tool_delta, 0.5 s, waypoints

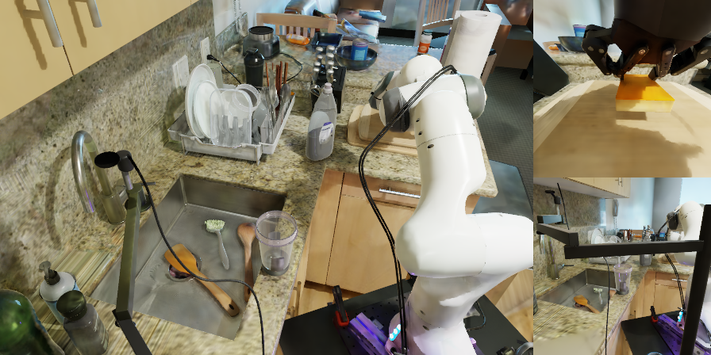R 553 721 1316, 20 74 65, 96 -2 -27, 55. Camera 961, 0 63 78, 100 0 0

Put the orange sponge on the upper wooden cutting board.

R503500547501507503461
